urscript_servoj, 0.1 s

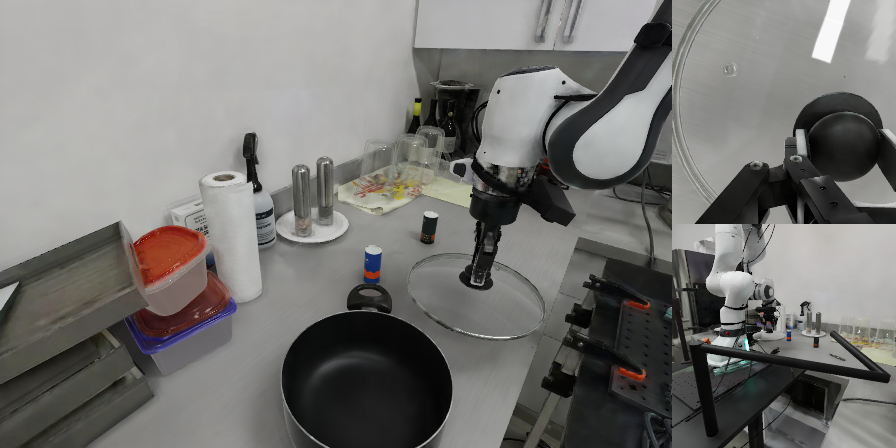R joints 3 5 9 -158 -6 164 -2, 377 90 146, 0 1 -100, -33 94 1, 46. Camera 246 656 523, 56 -68 -48, -77 -64 1
servoj([0.0501, 0.0936, 0.1532, -2.7622, -0.1067, 2.8683, -0.0378])
rq_move(120)

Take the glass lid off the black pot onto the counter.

servoj([0.0945, 0.2562, 0.0752, -2.7198, -0.2402, 2.9811, 0.0646])
rq_move(237)
